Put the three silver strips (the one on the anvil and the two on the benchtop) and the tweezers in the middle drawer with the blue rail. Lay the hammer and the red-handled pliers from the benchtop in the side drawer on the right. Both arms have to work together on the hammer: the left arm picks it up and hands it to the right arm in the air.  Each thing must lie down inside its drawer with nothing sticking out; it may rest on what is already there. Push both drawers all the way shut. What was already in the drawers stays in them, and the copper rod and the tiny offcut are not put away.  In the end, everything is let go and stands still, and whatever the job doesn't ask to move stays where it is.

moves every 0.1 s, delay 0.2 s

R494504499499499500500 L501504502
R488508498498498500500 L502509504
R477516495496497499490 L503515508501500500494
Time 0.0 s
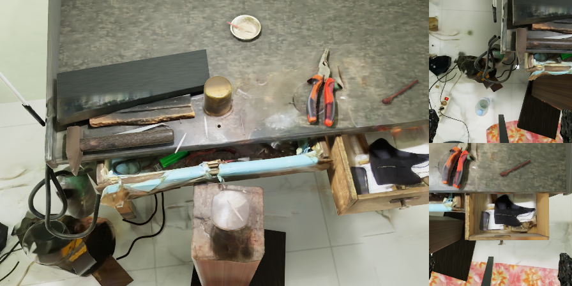C566 R592634324497588547600499509094 L413634307497588548599497512094

R469520494496497499490 L504516510503500501494
R469518494497498498494 L505513511504499501500
R471516494498500498490 L505511513506499502493
R471516495499500498491 L505510514508498502493
R470518494498500498500 L505513515508498502500
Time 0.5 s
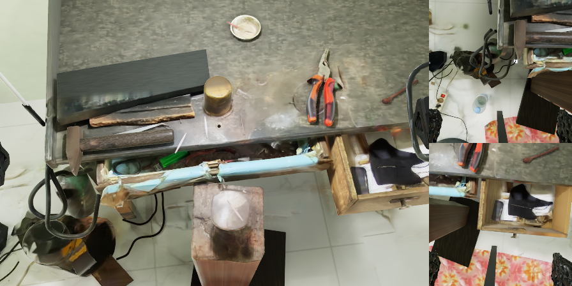C566 R580643322493592538598500519082 L414643309499590544599496510087

R470519494498501498491 L505514516508498502493
R469519495498501498491 L504514518508498502493
R469521496497501498495 L504515519508498502500
R469522497497501498491 L504515519508498502493
R469525498496501497491 L505515520509498502493
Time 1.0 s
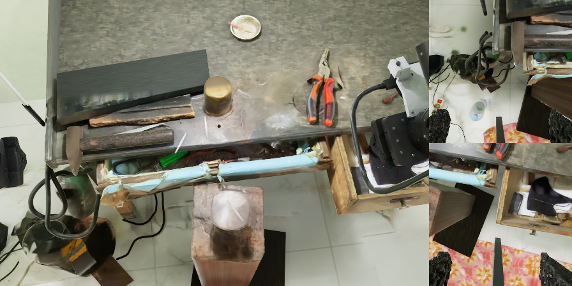C566 R564652318493595531596498527067 L417654314498589546599497510076

R468527498495501497495 L505515520509498502500
R467527498495500497491 L505515521509498501493
R467526498495500497491 L504514521509498501493
R467526497495500497495 L504515522508498501500
R467527496495500497491 L505518522507498502493
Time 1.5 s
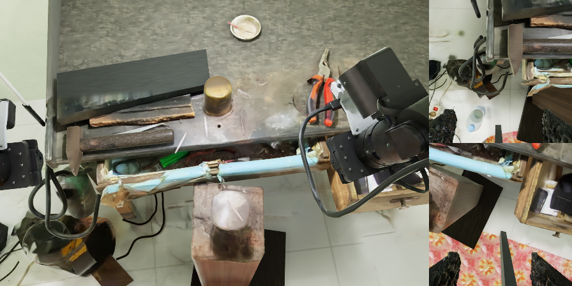C566 R549662315494597523594498534050 L420665319497587549600497510063

R467528496495500497491 L505521523506498501493
R467528495495499497495 L505524523506498501500
R467528495494499498491 L504523523506498501493
R466527495494499498491 L505522523506498501493
R464526495494498499495 L505521523507498501500
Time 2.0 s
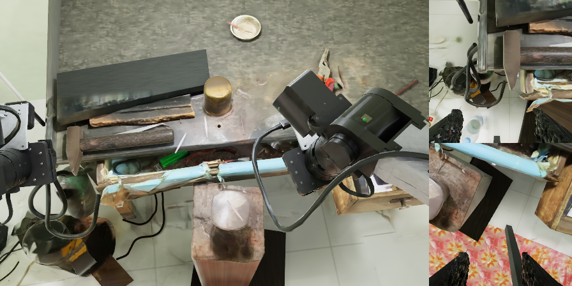C566 R536671312496599516592498539039 L422674324497586552600498509055

R460524494494498499489 L505522523507498501500
R458520495494497501490 L505522522506498501500
R459517496494497501495 L504520522506498501500
R470511496495499502500 L503513518506498501500
R475510496495499502500 L502510515506498501500
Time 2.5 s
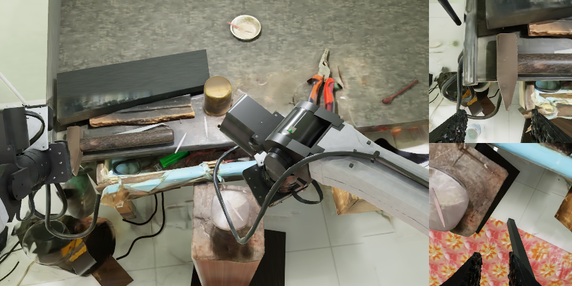C566 R523683310501600508589496545023 L425685329496584554600498509051

R478508495496500502500 L502508514505498501500
R478509495496500501500 L502509513504498501500
R480509494496500500500 L502510511503498501500
R482507495496500501500 L502508509503498501500
R485505496497501501500 L501507507503498501500
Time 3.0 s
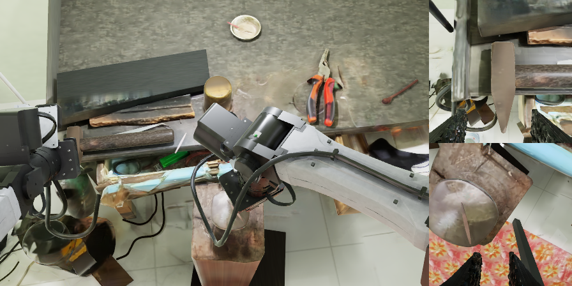C566 R515688309500600505588498548023 L426690333496582556600499509051

R487504496497501501500 L501506507503498500500
R487504496497501501500 L501506506
R487505496497500501500 L501507506
R487505496497500500500 L501506506
R490503496497501500500 L501505505
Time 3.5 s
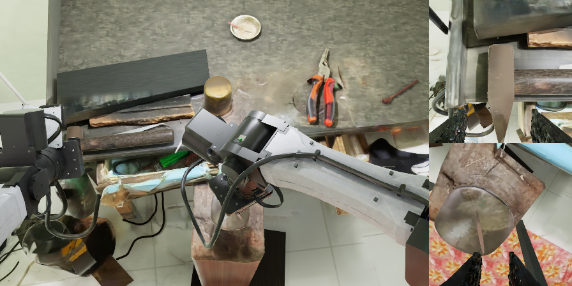C566 R511691309500600503587499549023 L426693335495581558600499510051

R492501496 L501503504
R495500496497501500500 L500502503
R495499497 L500502502
R495500497 L500502502
R498501495 L500502501
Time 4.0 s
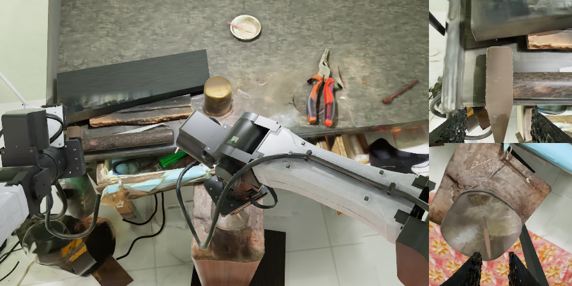C566 R509691309500600503587499550023 L427693336495581558600499510051

R502501494
R503500495
R503500497
R502500498
R502500499
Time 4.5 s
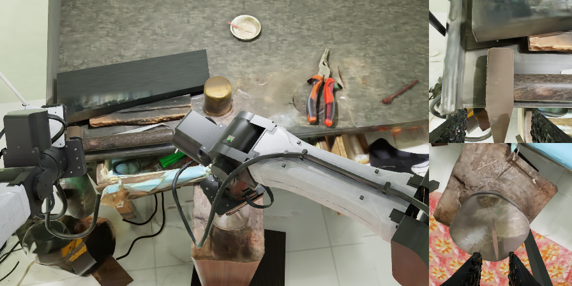C566 R508691308499600501587500549023 L426694336494581559599499511051

hold
hold
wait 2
R500505499 L500505501
R500510497 L500509502500501501500
R500516496 L500515502
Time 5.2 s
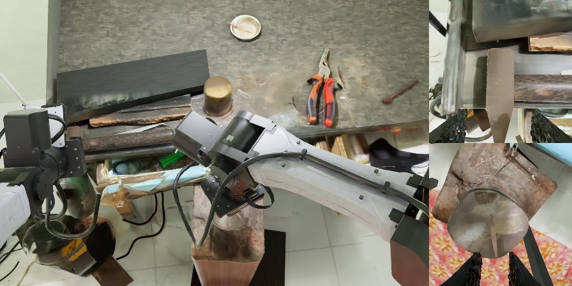C566 R508691307500600500587500549023 L426694336494581559599499511051

R500520496 L500516502
R500521497501501501500 L500513503
R499517500 L500506504
R499516501 L500503505
R498514502 L500503505
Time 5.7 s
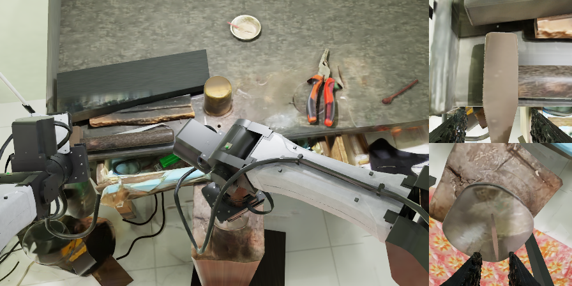C566 R509696306501600500587499549023 L427701335494582557599499511051

R499515501 L500506504
R499516501 L500507502
R500517500 L500507502
R500515500 L500504503
R500512500 L500501503
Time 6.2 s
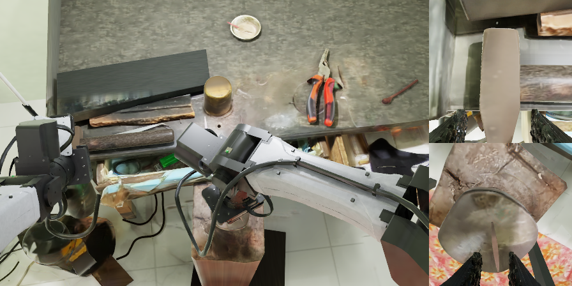C566 R508698306500600500587500549023 L427704336494581558599499511051

R499509500 L499499503
R500508500 L499498502
R501509500 L499499502
R501507500 L500499501
R500504500
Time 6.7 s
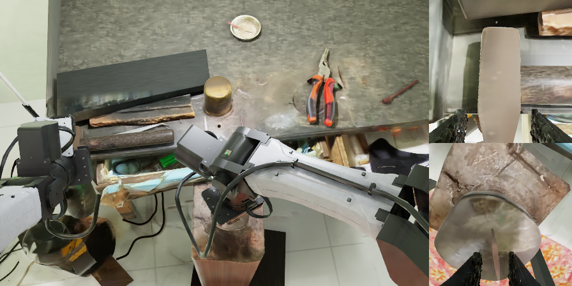C566 R508700306500600501587500549023 L427705336494581559599499511051

R501504499
R501504499
R502504499
R501504499
R501504499
R501504499
R501504499
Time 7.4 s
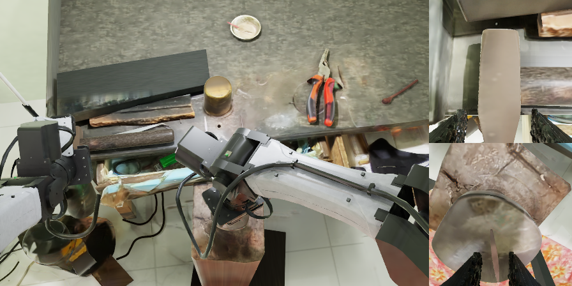C566 R508700306500600501587500548023 L427705336494581559599500511051

R501504499
R501504499
R501504499500500500478 L500500500500500499460
R501504499500500500478 L500500500500500499460
R502505499500500499493 L500500500500500499468
R503504499 L500500500500500500475
R503504499 L500500500500500500475
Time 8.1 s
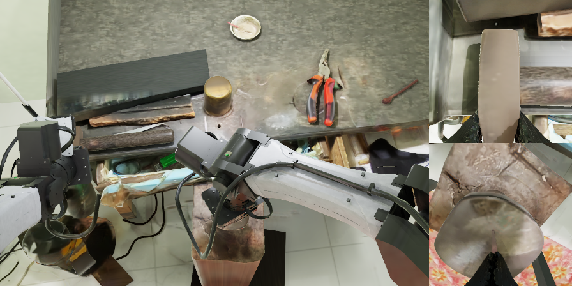C566 R508700306499600500588501548002 L427705336494581559599500510026

R503504499 L500500500500500499475
R503504499
R503504499
R503499499 L501493496
R503494499 L501486493
R502483499 L501472485
R501473500 L502459478
R501473500 L501460483
R500475501 L501464497505500500490
R501480500 L502472507507500499490
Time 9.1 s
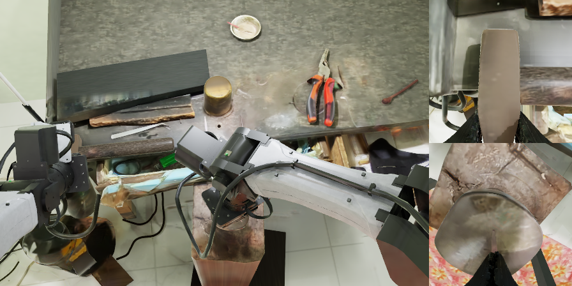C566 R508699306500600500587500548002 L427702330494584554599500510026

R501482500 L502476510507500499490
R500482501 L502474513509500499490
R499482502 L502473515510500499490
R499484502 L502473515510500499490
R500488501 L502476514509500499490
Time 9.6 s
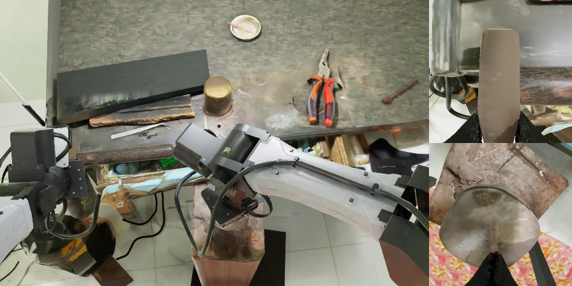C566 R508696306501600499587500548002 L427700327494585552599501510026

R501491500 L501482513507500500490
R501493501 L501488511505500500490
R500495501 L500492509503500500490
R499497502 L500495506
L500497505
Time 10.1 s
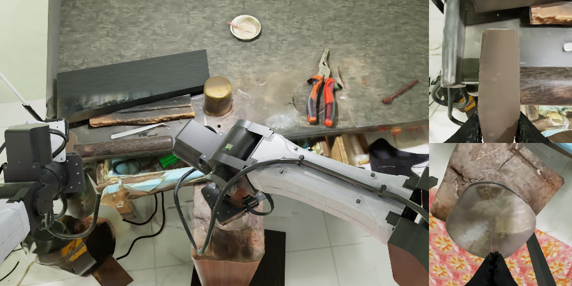C566 R508694305500600500587500548002 L427695329494582557600500510026

L500499503
L500500502
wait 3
R501502503500503501499
R503502504501506501499
R506504509501513503499
R509506512502519504499
R513508515503525505499
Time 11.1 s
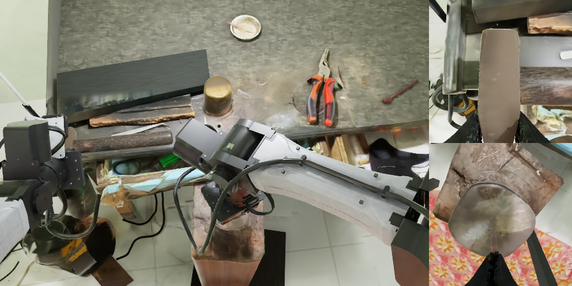C566 R508693306499600500588500547002 L427694331494581558600500510026

R514510517503527506499
R512511517503528506499
R511511519503529507499 L500502499
R511511519503529507499 L499502499
R511511518504529507499
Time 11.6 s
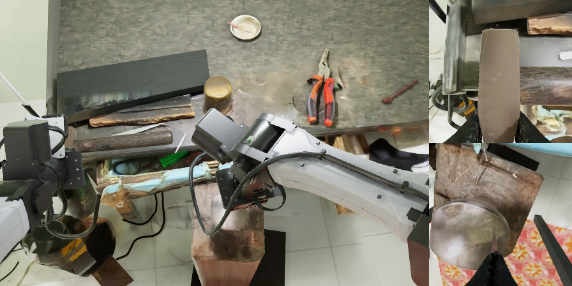C566 R513694310496600503598504520002 L427694331494581558600500510026

R511511518504529507499
R511511519504529507499
R511511520504530507499
R512511521504530507499
R513510520505530506499
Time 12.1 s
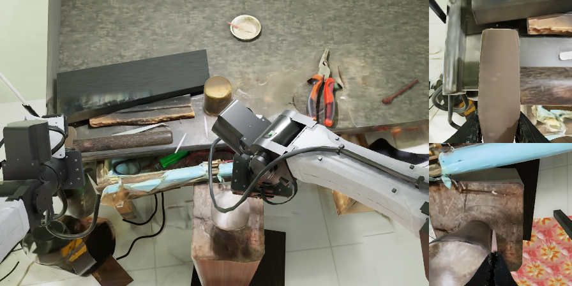C566 R518697316491599509598510482002 L427694331494581558600500510026

R514510520505530506499
R514510521505530506499
R515510521505530506499
R515510521506530505499
R515509520506530505499
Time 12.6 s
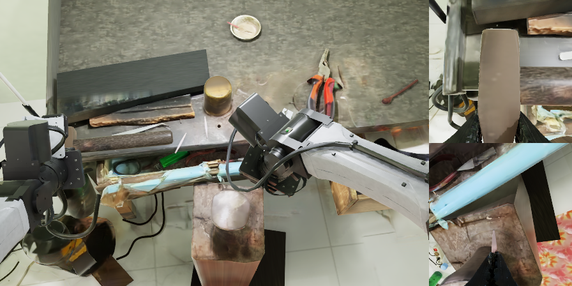C566 R522699320489598514587517453002 L427694331494581558600500510026

R514509519506530505499
R514509519506530506499
R515509518505530505499
R514508517505530505499
R515508518505531505499
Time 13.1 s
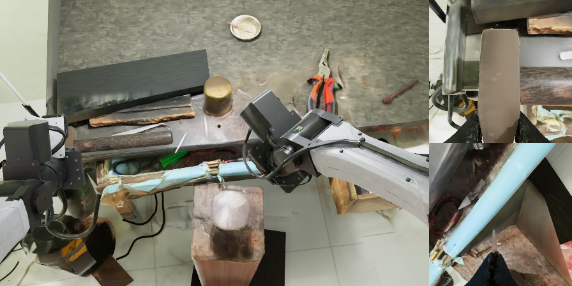C566 R526701326490597522562524425002 L427694331494581558600500510026

R516510517505531505499
R521514521505531505499
R525517525505531504499
R523525526504527504499
R519533523503524502499
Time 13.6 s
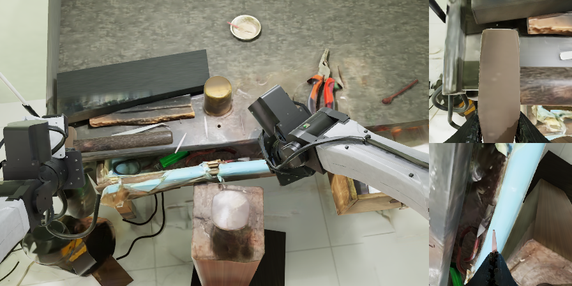C566 R528702332491595529534530411002 L427694331494581558600500510026

R513549519501516500499
R510558516500510499499
R509550512500506498499
R508547513501504498499
R506547514501503499499
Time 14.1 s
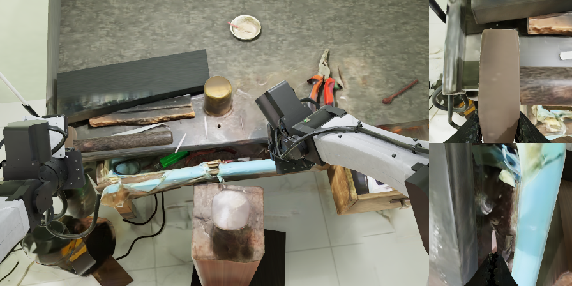C566 R532713340495594533512533406002 L427694331494581558600500510026

R507540511
R508530507
R506517505
R505514503
R506514502501501499514
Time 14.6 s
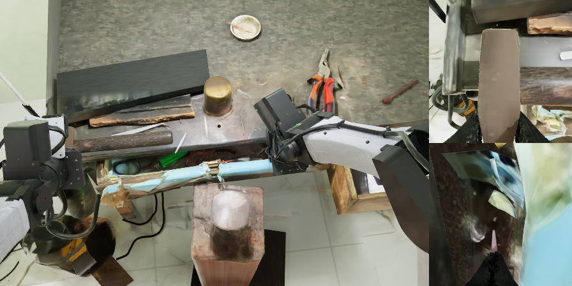C566 R532721343495594533510534406002 L427694331494581558600500510026

R507515499500501498510
R507513496499500497506
R505509496
R504505496
R504504495
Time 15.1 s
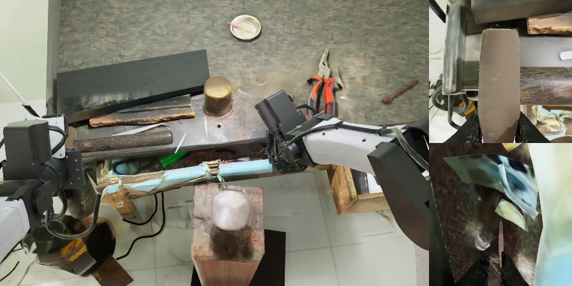C566 R532723345495593536509536407012 L427694331494581558600500510026

R503504494
R503504494
R502503495
R502496493 L509500497
R502490491 L517500495500499500490
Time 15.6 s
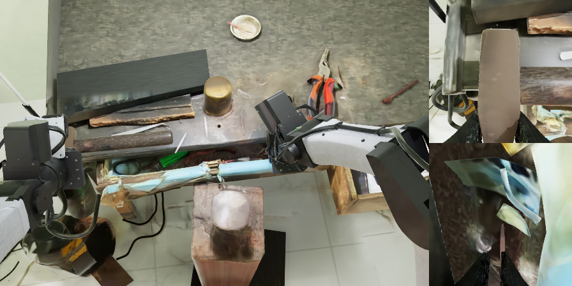C566 R532723345496593537509537407012 L427694331494581558600500510026

R502479487498500499505 L530500491499497500490
R502467483498500499505 L537500487499495500490
R503457479 L538499485499493500490
R502463483 L521499486498492500490
R498462487496499503514 L517500486497490501490
R495461490494498506514 L519500486497489502490
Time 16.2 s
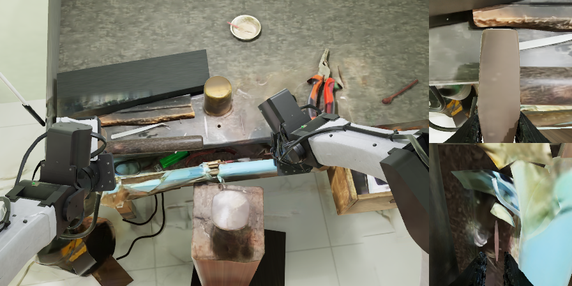C566 R535717341498594534510534406016 L445694329499581559600498505026

R494456487491497508507 L527499486497490504490
R492461486491496508500 L524498489497492503490
R491458487490495510515 L522496495498491503490
R489453491491495511515 L522494499500490503490
R487447493491495513508 L527494500500491504490
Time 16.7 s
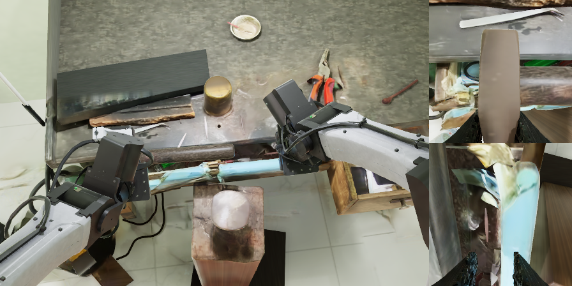C566 R536711336496597523511524403036 L459696325498583556600497507026

R487450495494495512500 L522494499500493504490
R488454493494495512511 L521494499500493504490
R489456491493495512510 L521495500500492505490
R489454492493495512505 L525495501500491506490
R488457495496496511500 L520495500500493506490
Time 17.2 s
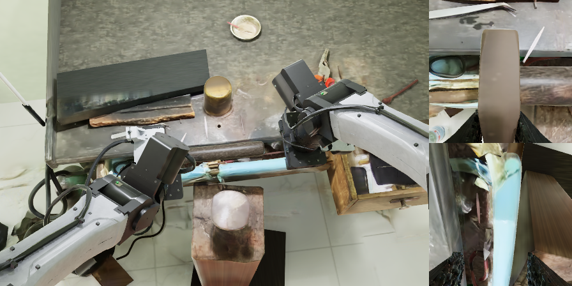C566 R536702334490599511513512402054 L473696326498583556599496509026

R489464496498496509500 L519495499500493506490
R490471496500497508500 L518495500501492507490
R490473499502498508500 L523496501501492507490
R489473501503499508500 L517495500501493507490
R488473501503499508500 L517494500501493507490
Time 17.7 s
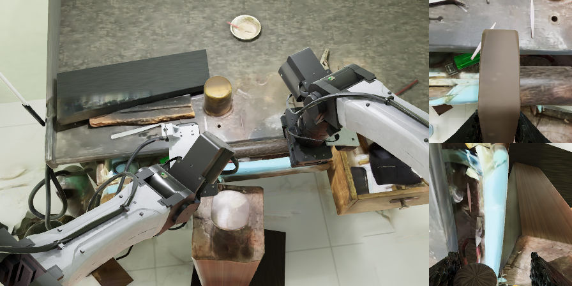C566 R536698332487599504515506401054 L488697326499583555599495509026

R490475503504499506500 L517493500501492508490
R493482503503499504500 L522494501502492509490
R496493501 L515495498501494509490
L513494496501494509490
R500502500 L508492497501493510490
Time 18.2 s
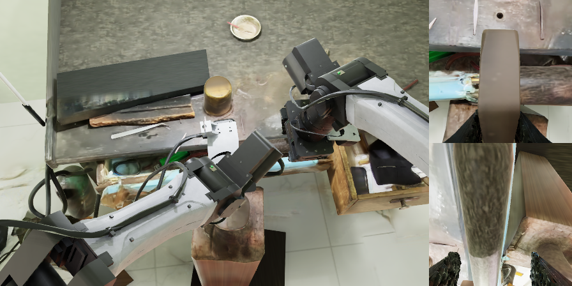C566 R533691333480598507515510402054 L504697327500583555599493510026

R500502501 L509491499502493510490
R500502501 L506491499502494510490
R500502501 L496492497502495511490
R500502501 L488489497502494511490
R500502501 L482486498502494511490
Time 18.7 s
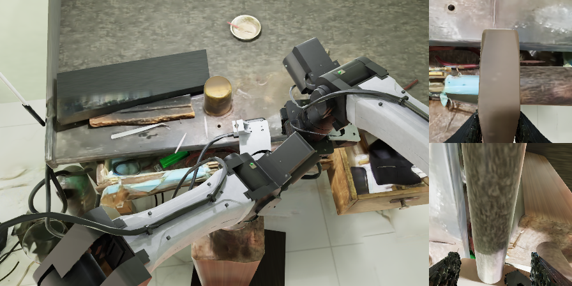C566 R533691332480598506515510402054 L517696327501583555599491511026

R500502501 L483483499502494511490
R501502501 L484482500503495511490
R501502501 L485483499503495511490
R500502501 L484485498502496511490
R500502501 L484486498502496511490
